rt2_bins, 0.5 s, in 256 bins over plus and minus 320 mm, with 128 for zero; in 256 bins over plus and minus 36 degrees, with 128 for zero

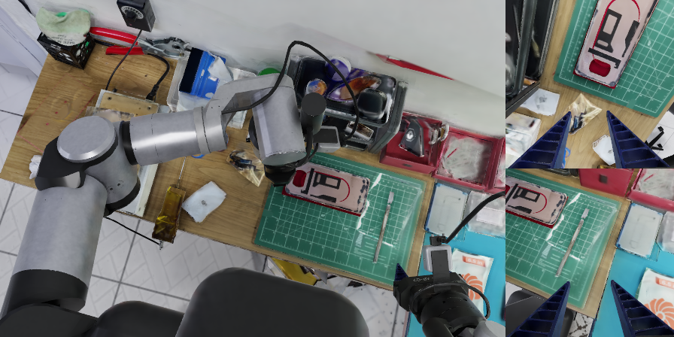R 254 -285 63, 55 20 -81, 35 -94 0, 57. L 380 14 79, 2 -9 -100, -94 -35 1, 48. Camera 135 2 1082, 22 5 -97, 24 -97 0

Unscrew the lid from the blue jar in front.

0 128 128 128 128 128 128 113 132 178 126 143 132 207 140
